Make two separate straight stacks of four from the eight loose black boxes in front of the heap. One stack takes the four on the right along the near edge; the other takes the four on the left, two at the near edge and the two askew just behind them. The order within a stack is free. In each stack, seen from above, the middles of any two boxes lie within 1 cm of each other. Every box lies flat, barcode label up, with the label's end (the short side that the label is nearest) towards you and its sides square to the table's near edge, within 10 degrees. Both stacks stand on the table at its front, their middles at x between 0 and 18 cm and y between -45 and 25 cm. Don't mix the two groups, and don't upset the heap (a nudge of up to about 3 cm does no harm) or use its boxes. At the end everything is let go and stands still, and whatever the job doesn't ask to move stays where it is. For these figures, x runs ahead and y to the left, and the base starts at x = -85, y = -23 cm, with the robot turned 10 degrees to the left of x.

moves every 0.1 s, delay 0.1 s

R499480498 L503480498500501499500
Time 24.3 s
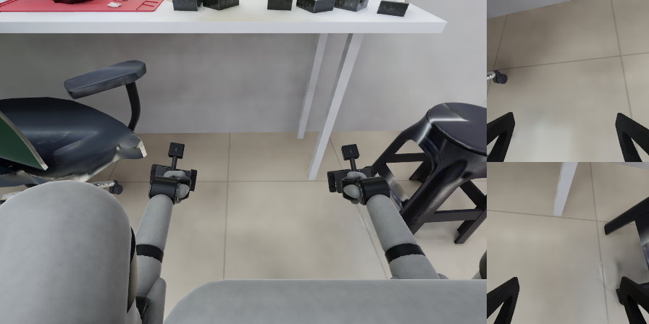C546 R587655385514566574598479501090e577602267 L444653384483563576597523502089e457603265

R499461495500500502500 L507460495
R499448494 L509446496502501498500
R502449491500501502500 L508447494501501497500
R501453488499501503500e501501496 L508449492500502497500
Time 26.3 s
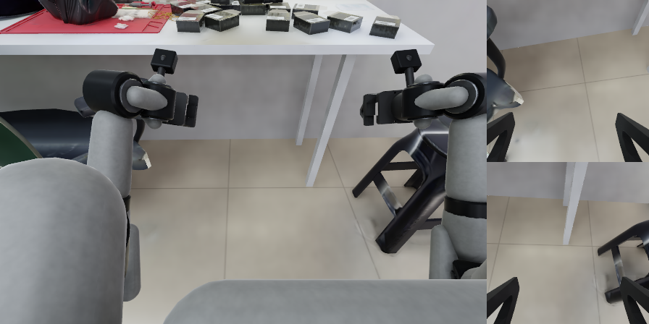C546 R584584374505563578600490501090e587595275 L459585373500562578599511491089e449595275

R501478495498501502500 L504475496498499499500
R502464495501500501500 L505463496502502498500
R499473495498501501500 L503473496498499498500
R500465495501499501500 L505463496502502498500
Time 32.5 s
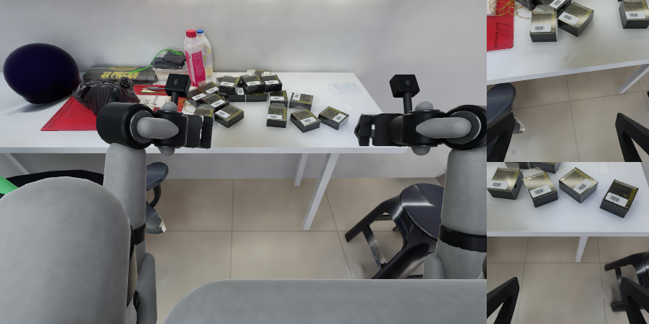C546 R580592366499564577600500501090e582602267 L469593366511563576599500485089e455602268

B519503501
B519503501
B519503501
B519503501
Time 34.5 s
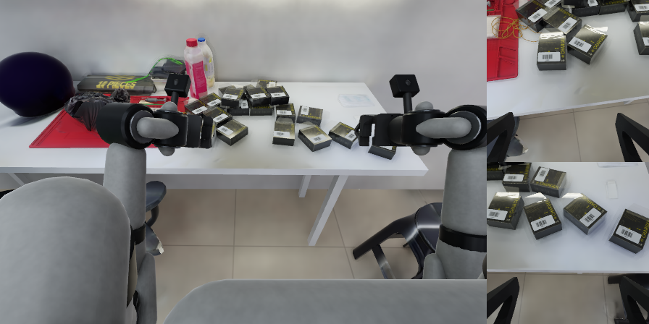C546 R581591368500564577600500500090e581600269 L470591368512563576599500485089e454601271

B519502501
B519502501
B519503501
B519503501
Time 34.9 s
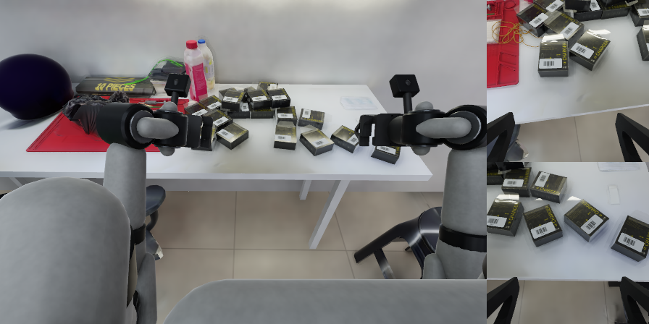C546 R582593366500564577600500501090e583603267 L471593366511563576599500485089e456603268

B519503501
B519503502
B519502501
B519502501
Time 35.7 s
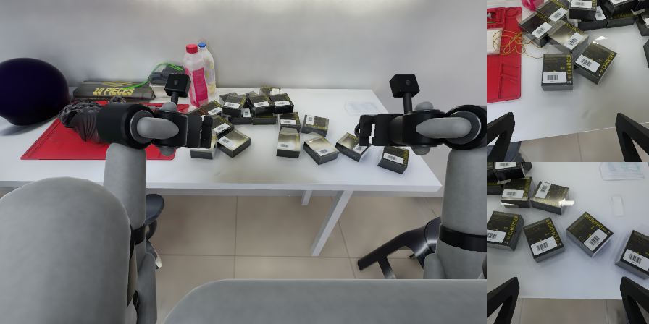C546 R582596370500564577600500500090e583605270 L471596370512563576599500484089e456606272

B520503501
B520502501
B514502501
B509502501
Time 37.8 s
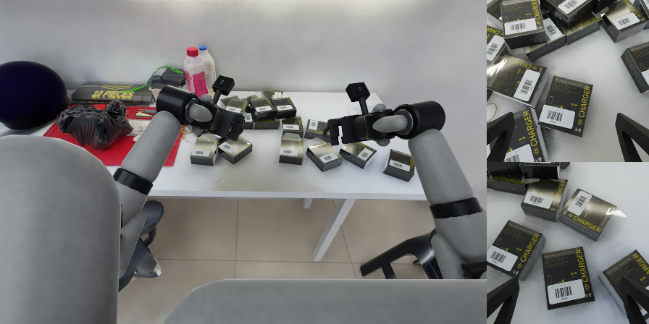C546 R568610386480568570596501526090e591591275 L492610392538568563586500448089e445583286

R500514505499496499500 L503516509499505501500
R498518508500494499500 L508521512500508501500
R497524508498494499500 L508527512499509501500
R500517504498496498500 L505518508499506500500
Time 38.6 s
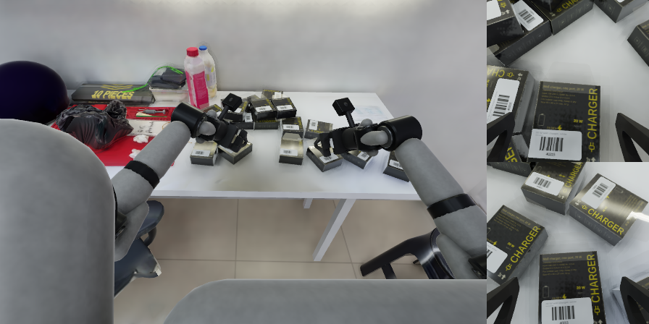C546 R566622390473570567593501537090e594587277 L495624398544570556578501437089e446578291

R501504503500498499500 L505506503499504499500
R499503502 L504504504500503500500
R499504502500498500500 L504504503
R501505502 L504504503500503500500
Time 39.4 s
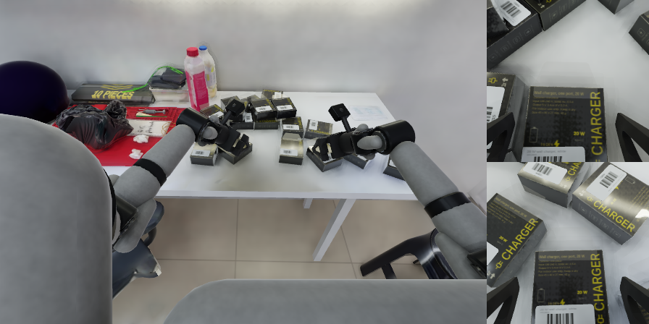C546 R565627392472571565592500540090e594586278 L497630400547571552574500433089e450577294

R501498501 L500498501
R501498501 L500498500
L500498501
L500498501
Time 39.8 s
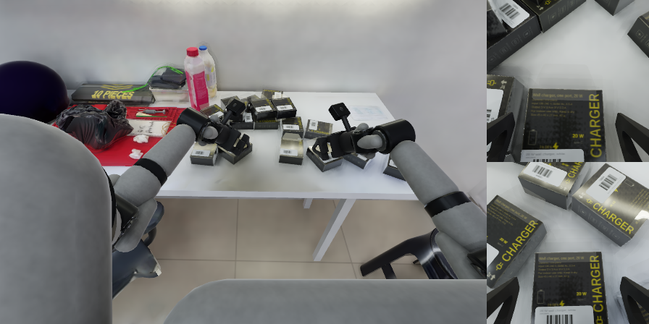C546 R565626392472571565592500540090e594586279 L498630400548571552574500432089e450577294

hold
hold
hold
R500502499 L502497499500502500500
R500504498 L503495499501503501500
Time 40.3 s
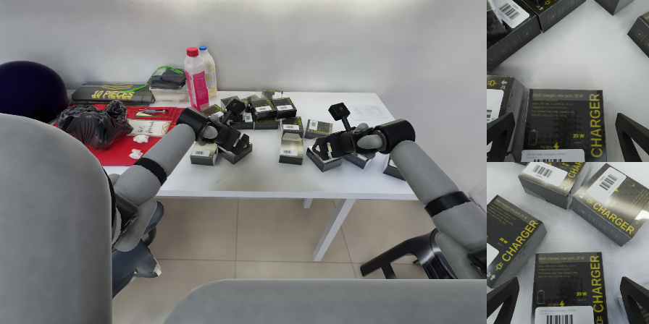C546 R565627392472571565592500540090e594586279 L498630400548571552573500432089e450577294

R501507497500499500500 L501499499
R501508497 L501505499
R502515496 L500509498
R501517497 L499512498
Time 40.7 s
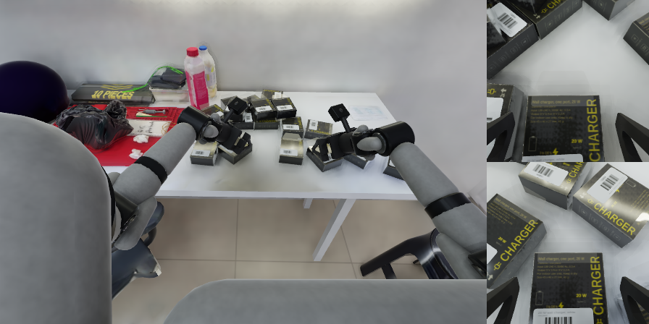C546 R565628392471570565591499541090e594586278 L498629401548570552572502431089e450576295

R500516497 L500511498
R499512497 L502509497
R497509499 L502508497
R497509499 L501509497
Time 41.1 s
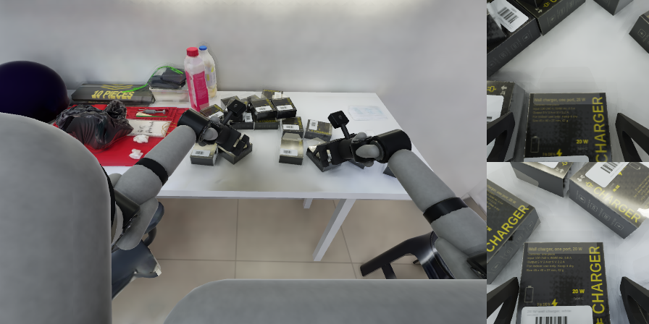C546 R567633392472571565591499541090e593587278 L498631402548570552572502431089e451576295

R497509498 L500510496
R498509498 L500510496
R497507498 L501508497
R497505498 L501506497
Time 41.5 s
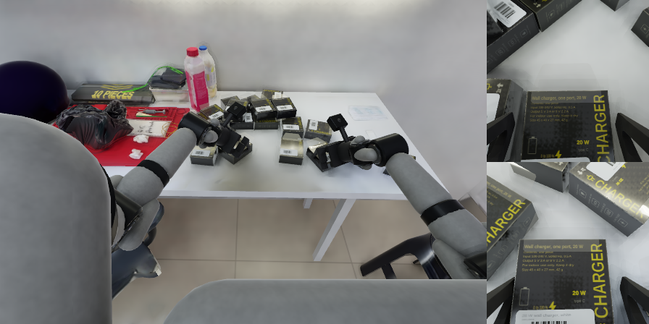C546 R567636392472571565591499541090e593587278 L498633402548570552572502431089e451577295

R497502499 L501504497
R498501499 L500504497
R497501499 L500503497
R498501499 L500504497
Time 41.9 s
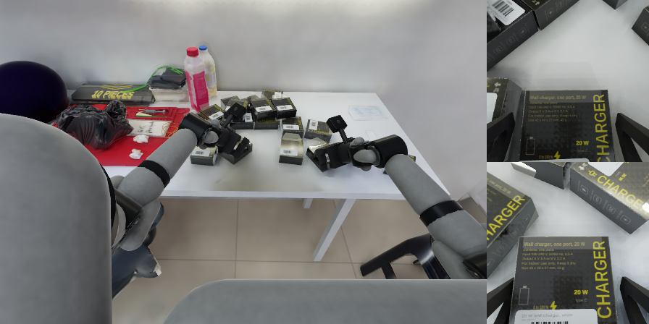C546 R566637392472571565591499541090e593587278 L498634401548570552572502430089e451577295

R498501499 L500503498
hold
hold
hold
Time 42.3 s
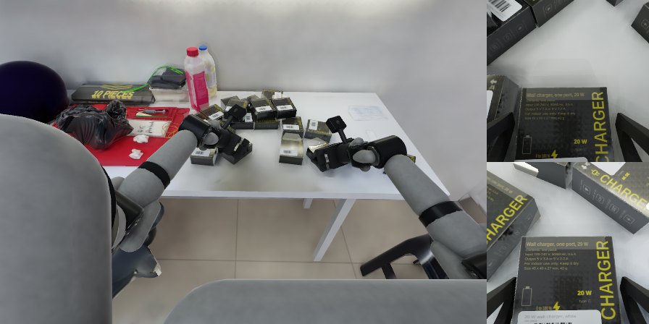C546 R566637391471571565591499541090e592588277 L498634401548570552572502430089e451577295

hold
R500499500500500500470 L500500499499500500469
R500499500500500500470 L500499500500500500469
R500499500500500500483 L500499500500500500483
R500499500500500500487 L500499500500500500486
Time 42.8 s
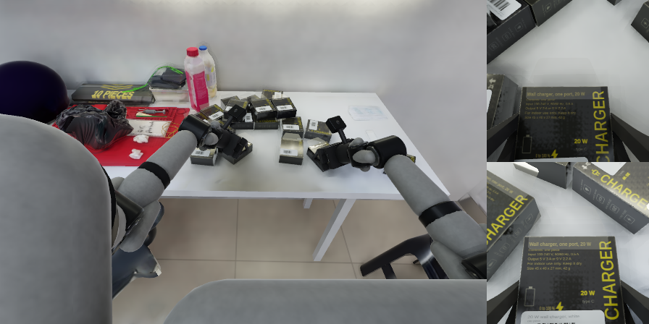C546 R566637391471571565591500541073e592588277 L498634401549571552572501430073e451577295

R500499500500500500487 L500499500500500500486
R500499500500500500487 L500499500500500500486
R500495500500502500490 L504496499
R501492500500505500490 L507493499
R501493500500508500490 L510488502500494500490
R500493501500509501490 L512483507500488500490
R499495500500509501490 L516485510501485498490
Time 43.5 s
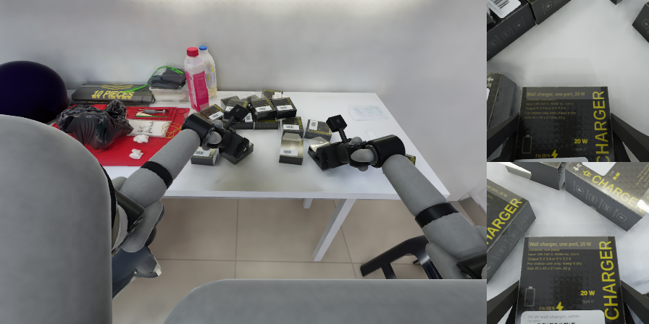C546 R566636391477571567594499534073e590590277 L499634400545572553575502434073e453578295

R499495500500509501490 L514489511502483498490
R500495500500509501490 L513495508501482499490
R499495501500509501490 L514496507500482499490
R500495501500510501490 L514495508500482498490
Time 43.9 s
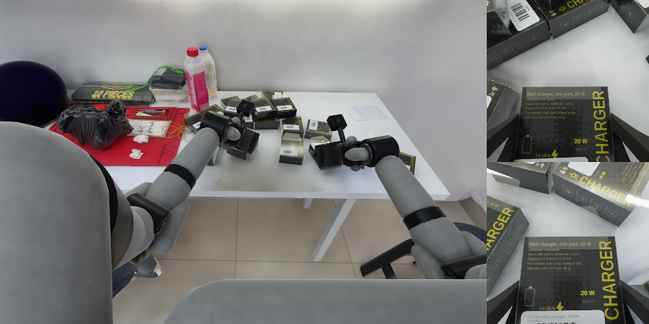C546 R566635392486570570598499521073e585593277 L505632404529571564590502456073e464582295

R500495500500510501490 L512497508500482499490
R499496500500505501490 L508498504500489499490
R499496500500505500490e483507500 L507499503500490499490
R501496500499506500490e480508500 L502497506501488500490
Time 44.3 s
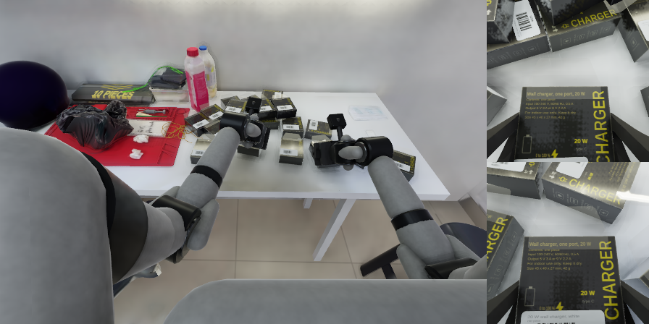C546 R567634392492570571599500512073e580596277 L509631406520571568596501472073e474584296

R498496501500506501490 L504498505500488500490e532501499
R499497501500505501490 L508496506501489500490e535499499
R504497501500506499490 L510497505500489499490
R503498501500506499490e479505501 L509498504500489499490
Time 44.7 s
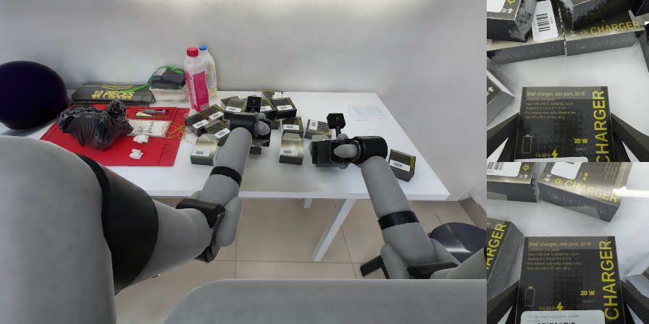C546 R566634392496570571600501505073e574598277 L510631409508571570599502488073e484584296

R502499500500505500490e478505500 L504496504500491500490
R498499499 L501494503501495500490e515496499
R498498500 L499494503e510499498
R501496500 L500492503
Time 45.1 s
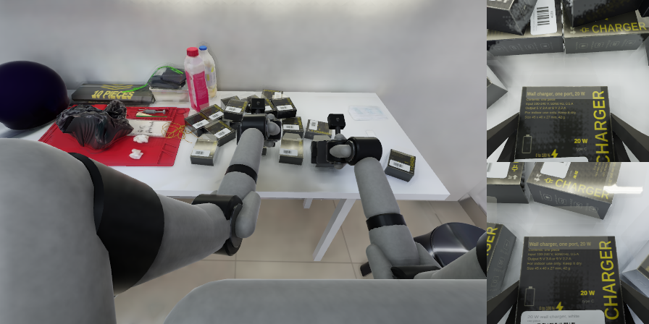C546 R566635392500570571600500499073e568600277 L511632409500571571600502497073e491582297

R502496500 L500496501
R502496501 L498496502
R501498501 L498496502
R500498500 L498497501
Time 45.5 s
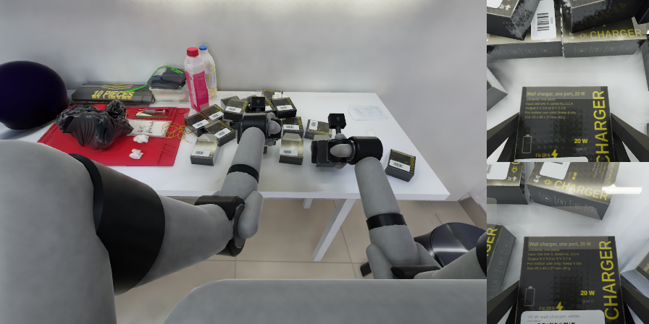C546 R567634392500570571600500499073e568600277 L511632409500571571600502497073e492582297

R500498500 L499497501
hold
R501498501
R500498501
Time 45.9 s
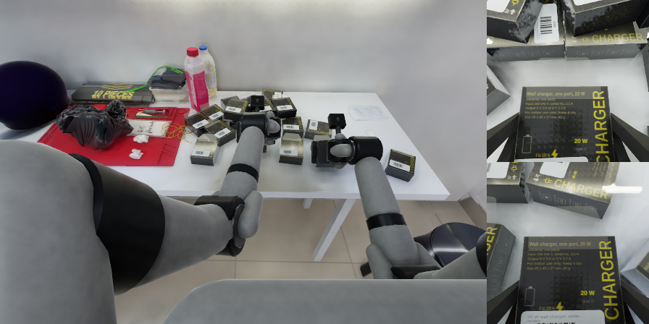C546 R567634392500570571600500499073e568600277 L511631410501570571600501498073e492582297

R500498501
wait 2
R501502500 L501503499
R501504500 L501506499
R501505501 L501507499
R501506501 L500507500
R500506501e491502499 L500506501e511499497
R500504501e489502499 L500505500e512499497
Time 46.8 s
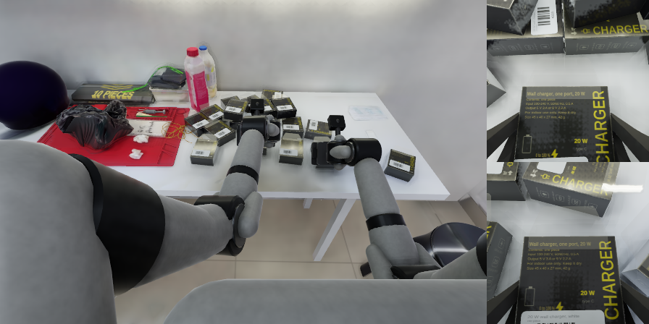C546 R568636393501570571600499499073e568600277 L510634410500571571600502498073e493582297

R498504499 L505502499
R497504498 L503502498
R499502499 L502501499
L501502499
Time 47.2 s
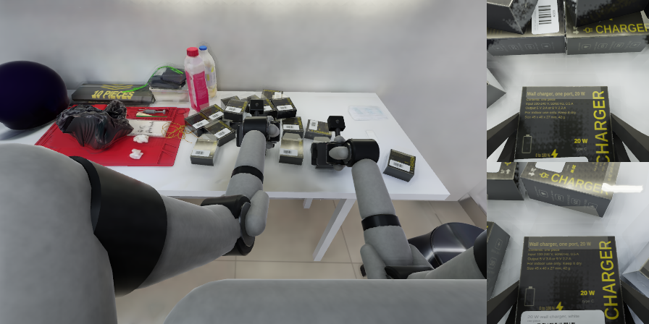C546 R567637392501571571600500499073e566601277 L511634410500570571600501498073e495582297

hold
hold
hold
hold
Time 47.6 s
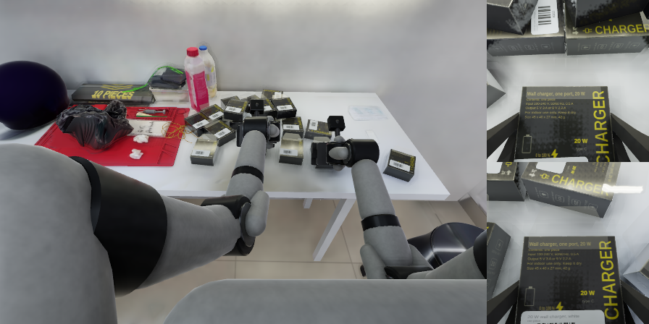C546 R567637393501570571600500499073e566601277 L511634410500570571600501498073e495582296

hold
hold
R500500499500500500518 L500500499499501500518
R500499499500500500518 L500500499499501500518
R500500499499500500514 L499499500500500500514
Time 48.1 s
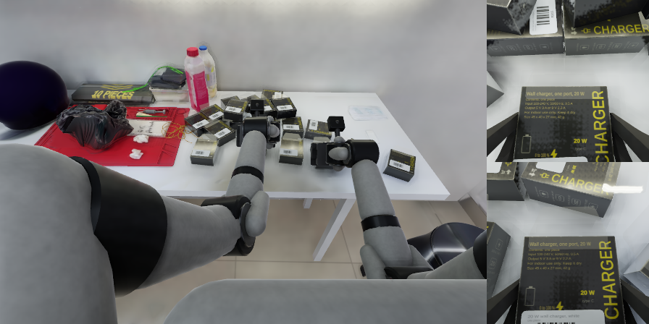C546 R567637392501570571600500499082e566601276 L511635410501570571600501498082e495582296

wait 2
L499498500
L499498500
R500481500 L500480500
R500462500 L500461501
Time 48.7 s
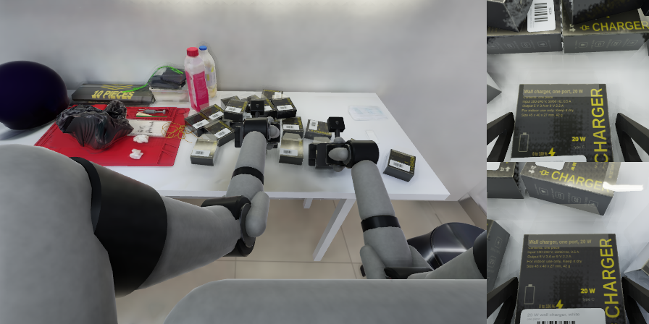C546 R567637392500571570600500499090e565601277 L512635409501571570600501497089e495583296

R492464506502501500500 L486466499502501500500
R484480508502503499500 L470483494501501500500
R476496504500504500500 L461499488499502500500e485520485
R475499503499504500500e467499505 L460506485498502501500e484519485
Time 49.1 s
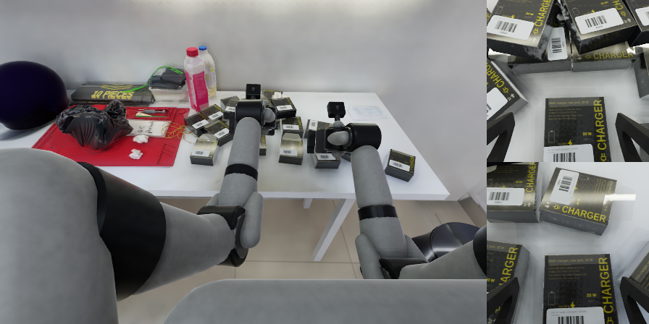C546 R563626394502570572600500497090e562599280 L506622408503569572600501495089e492586294

R478497504499504500500e465497505 L461500487499502500500
R473497504499503502500 L462495489
R482499501 L477495494
R486501501500502500500 L477502493500502500500
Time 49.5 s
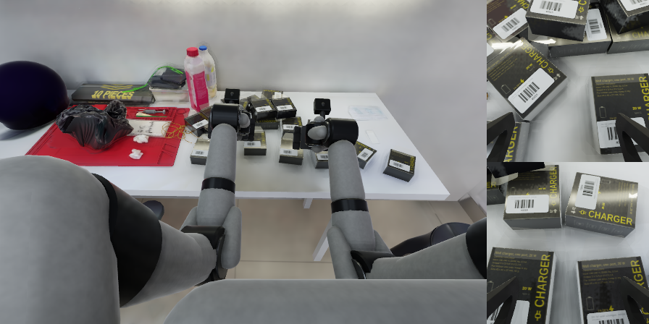C546 R552624396505570571600501492090e549598282 L490622403504570571600502493089e483593288

R485504502499504499500e472495501 L473506490500503499500
R480504503500504500500e467493502 L465505489500502501500
R479501504501502502500 L475505492
R485500503 L481502494
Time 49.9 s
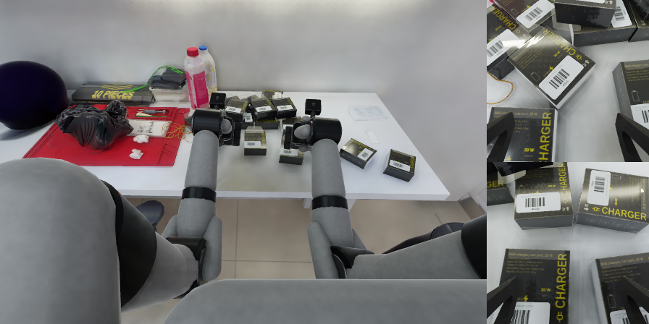C546 R548625396510570570599499487090e542597283 L482624400507571571599502489089e477595286

R491502501500502500500 L484500495500501499500
R492501501e482494500 L484501495
R493501502e482494500 L486502496500501500500
R491501502 L490501496
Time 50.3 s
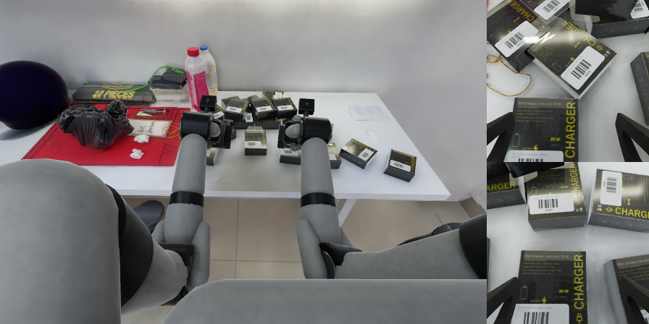C546 R545626397512570570599498485090e537595283 L476625398508571570599501488089e473597284

R494502501500501501500 L490499498
R496502500 L491499498
R496502500 L492499498500501499500
R498501501500502499500 L492499498
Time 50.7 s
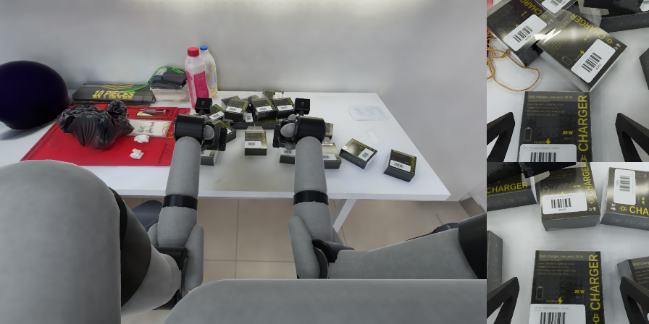C546 R542626398510571570599501485090e533594283 L473626397508571570599501487089e470597283

R498501501e492496500 L493498499
L496497499
L499498500
L499498500
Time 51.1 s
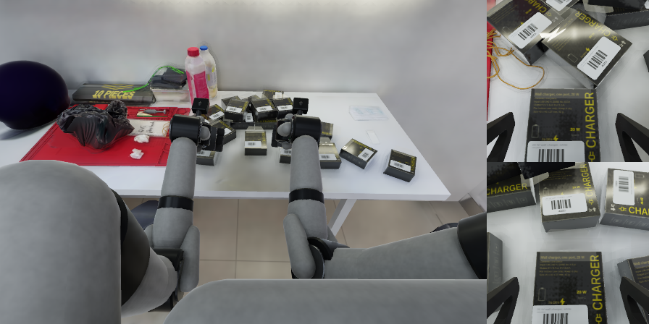C546 R541626398513571570599499483090e532593284 L471626397508571570599501487089e469597282

hold
hold
hold
hold
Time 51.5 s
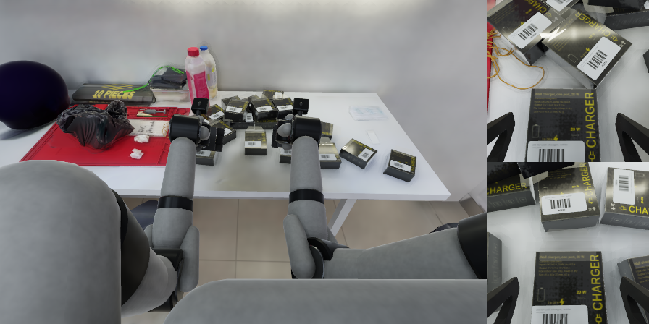C546 R541626398512571570599499483090e532593283 L471626397509571570599501487089e469598282

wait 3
R500505499 L499506499501501500500
R499511499 L498512498
R500516498 L498517497
R500515498 L499516499
R500511500 L500515500
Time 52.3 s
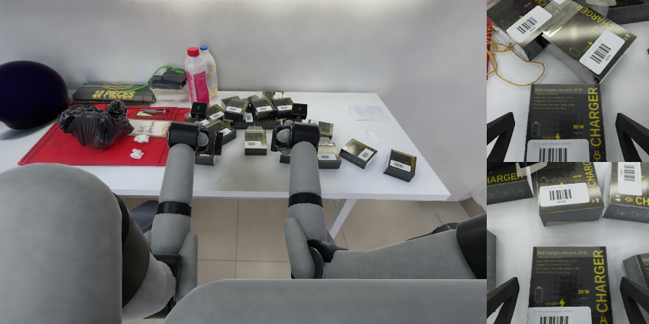C546 R541631398513571570599499483090e532593283 L471629396510570571599501486089e468599280

R500508500 L500512500
R500507500 L500510500
R500506500 L500509500
R500507500 L500510500
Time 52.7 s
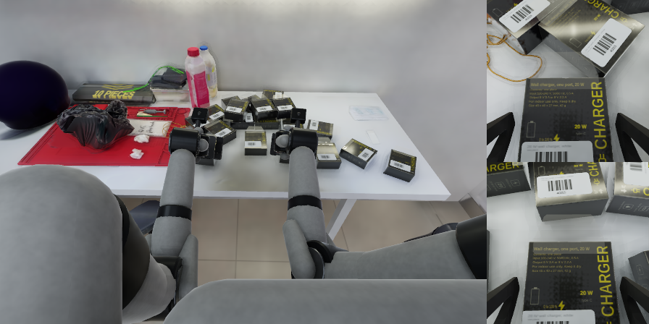C546 R541635398513570570599499483090e532594283 L470634396510570571599501485089e468599280

R500506500 L499510500
R500505500 L499508500
L500504500
hold
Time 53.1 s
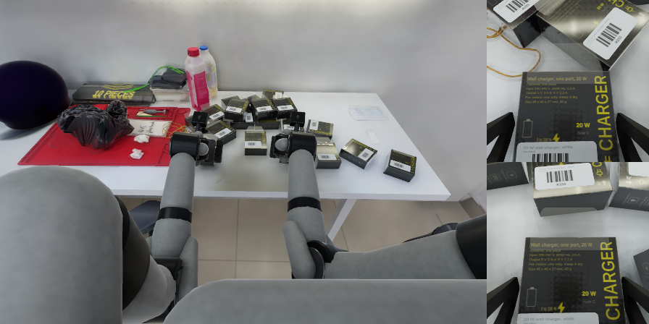C546 R541637398513571570599499483090e532594283 L470636396510570570599500485089e468599279

hold
R501498500
hold
hold
hold
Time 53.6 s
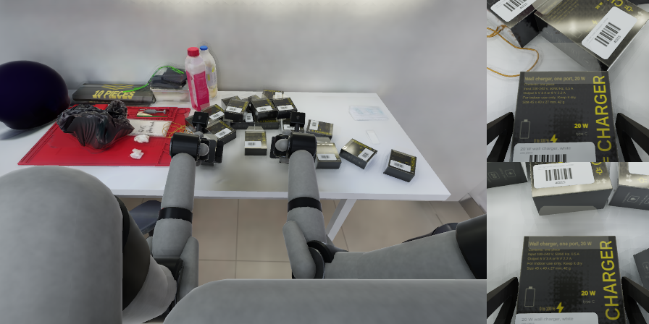C546 R541637398513571570599499483090e532594283 L471637396510570570599500485089e469599279

hold
R500499500501500500469 L499500501500500500469
R500499500501500500469 L499499501500500500469
R500499500500500500483 L500499500500500500482
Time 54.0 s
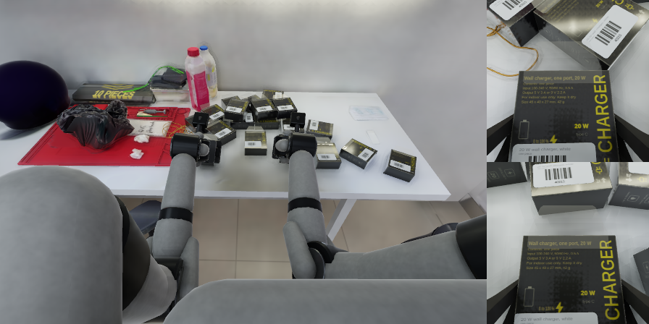C546 R541637398513570570599499483075e532594282 L471637396510570570599500485075e469599279

R500499500500500500487 L500499500500499500486
R499499500500500500487 L500498501501500500486
R500499500500500500487 L499499500500500500486
R500484500 L497497498
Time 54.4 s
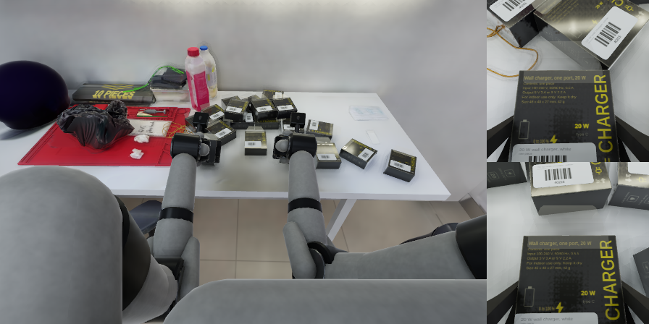C546 R541637398513570570599499483073e532594282 L471637396510570571599500485073e469599279

R500469500 L496495496
R500461502 L497493496
R505473501501499500490 L498479497
R510486498501497500490 L500466499
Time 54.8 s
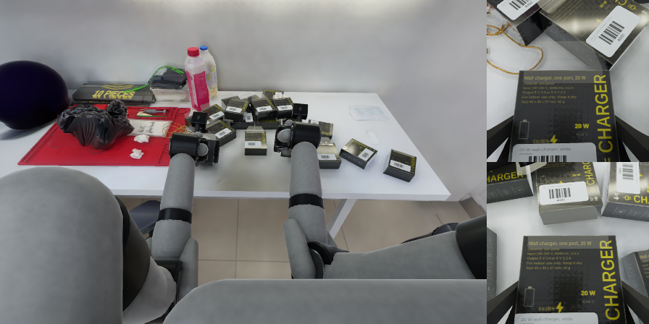C546 R541628397512571570599500483073e532594282 L469636395509571570599501486073e468600279

R510495496500497500490 L502467501
R512497495499497499490 L517475509502500499490
R511494495500496500490 L530483512502498499490
R510493497501497500490 L532487511
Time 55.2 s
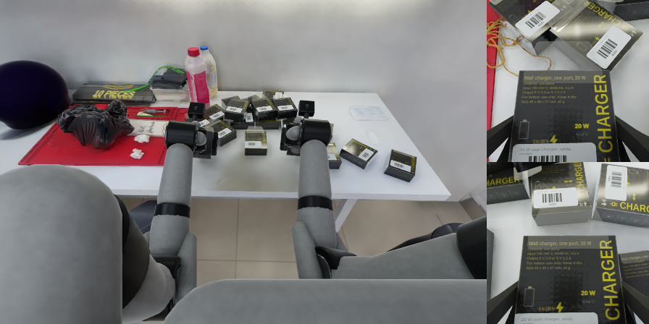C546 R546626395508571570599500488073e536596281 L472627396507571571599501489073e470599281

R510494497501497500490 L532490511501499499490
R510496496500496500490 L531492512500497500490
R511496497500497499490 L530493510
R510497497500497499490 L533491510501499499490
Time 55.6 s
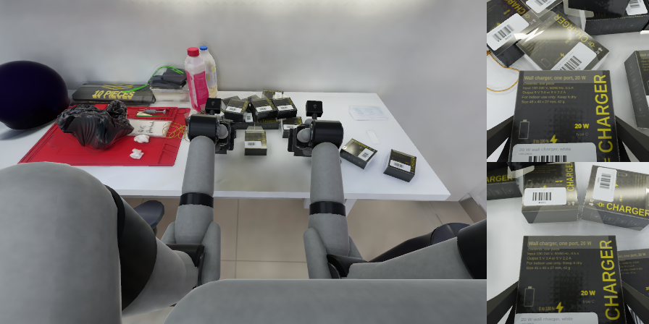C546 R550625393506570571600500492073e540599279 L482626399506571570600500492073e478597284

R509497498 L527492511502497501490
R509497498500498500490 L529494509
R506498499 L522493507
R507497499500499500490 L515493507502499500490
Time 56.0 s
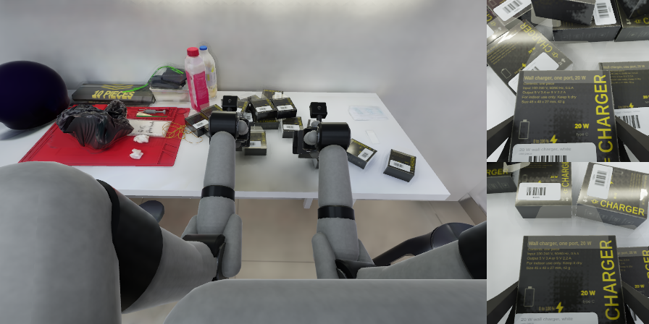C546 R553626392504571571600499495073e544600278 L493626401504571570600499494073e486594287

R506496500 L513495507
R505496500501499500490 L515496506501499500490
R505497500 L511494505e514493503
R504497500500499500490 L510493505
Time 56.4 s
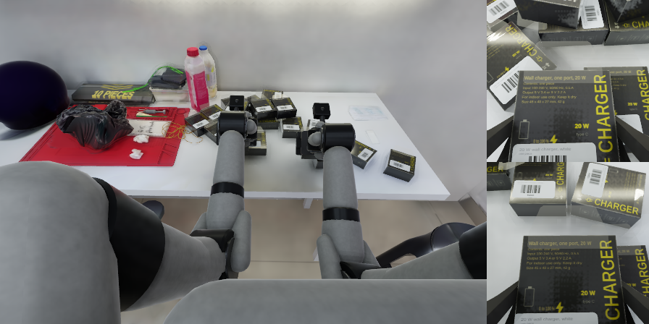C546 R554626392503570571600499497073e546601278 L497627403502571570600501496073e490592288

R504498500 L513495505
R504497500 L510499503500500499490
R504496500501499500490 L508499503
R503496500 L505496503
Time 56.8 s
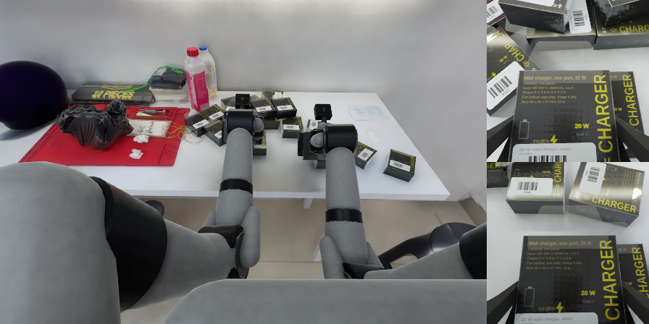C546 R555626391502571571600499498073e547601277 L501626404503571570600500496073e493591289

R502497500 L503495503
R501498501 L500494503
R501498501 L500495502
R501498501 L500494503
R501498501 L500494503
R500497501 L500495502
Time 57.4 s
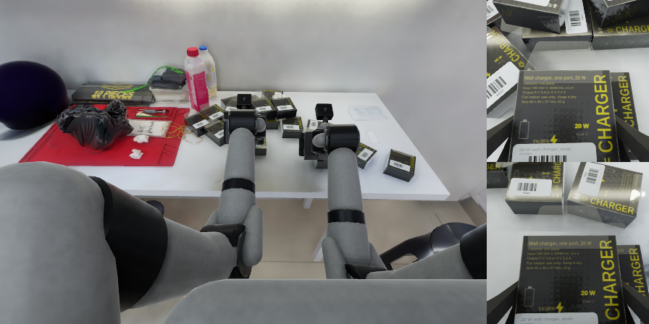C546 R556626391502570571600499499073e548601277 L502626404503571570600500496073e494590289

R500497501 L500497501
R500498501
hold
hold
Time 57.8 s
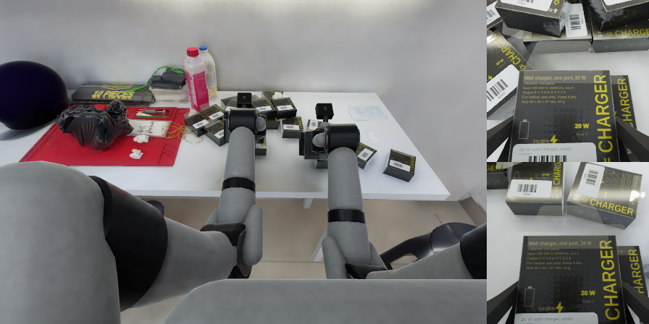C546 R556626391502570571600499498073e548601277 L502626404502571571600500496073e494590289

hold
R509500501 L507500502500499500490
R517501502 L514501503
R516501501 L513502502
R511502501 L511502503
R509504502 L510503503
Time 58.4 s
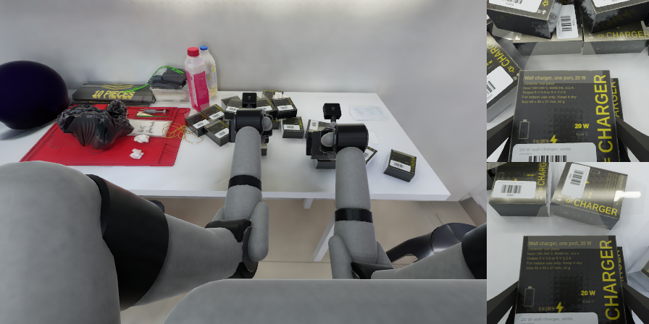C546 R561626392501570571600500498073e551601278 L506626406501570571600500497073e496588290

R512504502 L512504502
R509503501 L509502502
R506501501 L506502502
R505502502 L505503501
